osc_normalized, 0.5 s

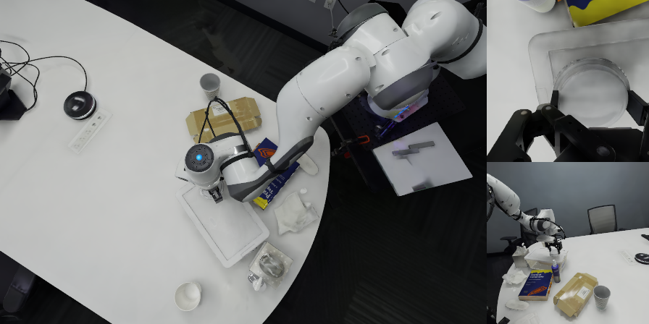R 728 45 158, 2 -1 -100, -11 99 -1, 77. Camera 698 256 1096, -11 -26 -96, -92 39 0

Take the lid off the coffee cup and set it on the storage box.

[0.009, 0.029, -0.068, 0.003, 0.001, -0.006, -0.52]
